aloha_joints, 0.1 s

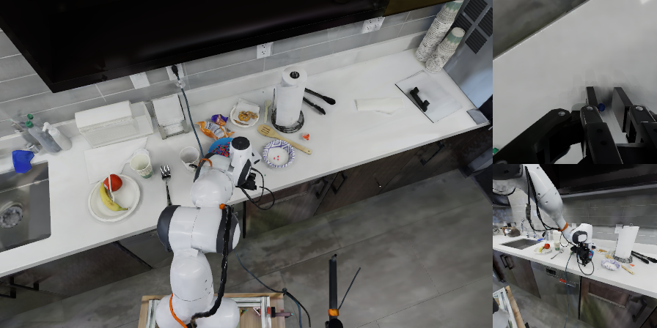R joints -3 21 -10 -121 7 142 -5, 567 -132 16, 0 0 -100, 23 97 0, 21. Camera -52 -147 1360, 47 -1 -88, -1 -100 0
[-0.059, 0.359, -0.173, -2.105, 0.114, 2.482, -0.090, 0.23]

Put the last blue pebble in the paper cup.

[-0.062, 0.366, -0.172, -2.104, 0.116, 2.488, -0.098, 0.23]
